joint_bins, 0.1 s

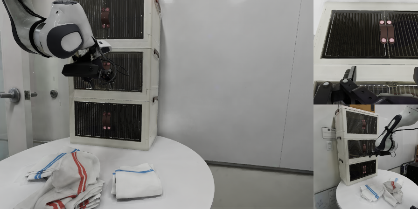R joints -5 18 8 -128 16 188 -15, 702 0 328, 67 0 -74, 0 100 1, 87. Camera 47 -354 347, 98 16 -12, 16 -99 3

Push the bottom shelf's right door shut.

129 128 127 129 128 128 128 254
